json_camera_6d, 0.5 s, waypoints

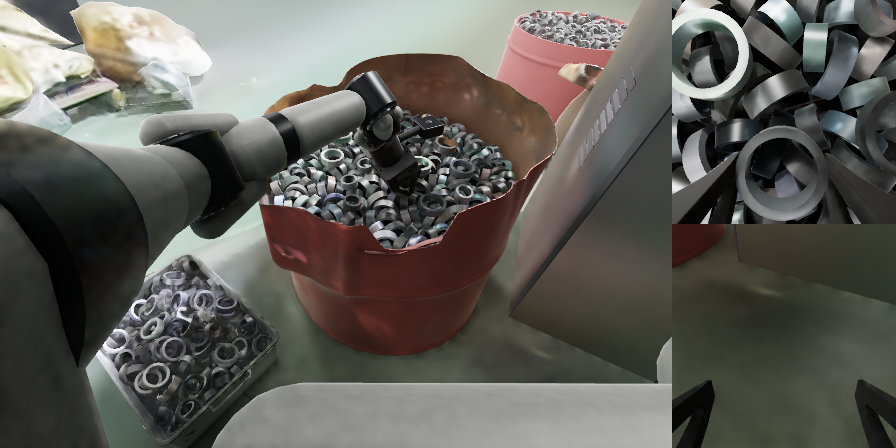R 529 439 645, 13 -40 91, 99 6 -12, 89. L 138 -85 688, 44 48 76, 38 67 -64, 52. Base. Camera 851, 0 -69 -72
{"right": {"position": [0.529, 0.439, 0.645], "rotation": [0.000, -0.913, -0.407, 0.991, 0.055, -0.123], "gripper": 0.089}, "left": {"position": [0.138, -0.085, 0.688], "rotation": [0.815, -0.568, -0.111, 0.377, 0.667, -0.643], "gripper": 0.052}, "base": [0.000, 0.000, 0.000]}

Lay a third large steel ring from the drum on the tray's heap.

{"right": {"position": [0.529, 0.439, 0.645], "rotation": [0.000, -0.913, -0.407, 0.991, 0.055, -0.123], "gripper": 0.089}, "left": {"position": [0.122, -0.097, 0.653], "rotation": [0.814, -0.571, -0.110, 0.379, 0.664, -0.645], "gripper": 0.038}, "base": [0.000, 0.000, 0.001]}
